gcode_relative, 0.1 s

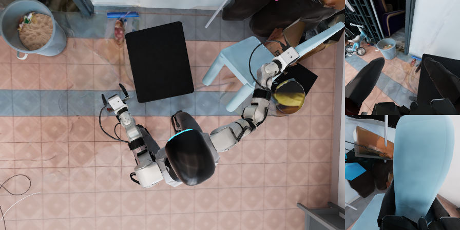R 155 -600 863, 9 -97 -23, -96 -14 24, 29. L 331 172 718, 92 9 -39, 8 -100 -2, 82. Camera 214 33 1801, -8 -6 -99, -41 -91 9

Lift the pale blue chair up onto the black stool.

T1 G91 G1 X1.6 Y-0.6 Z4.2 A0.0 B0.0 C0.0 S18.1
T2 G91 G1 X1.8 Y-0.5 Z2.0 A-0.1 B0.0 C-0.4 S82.5
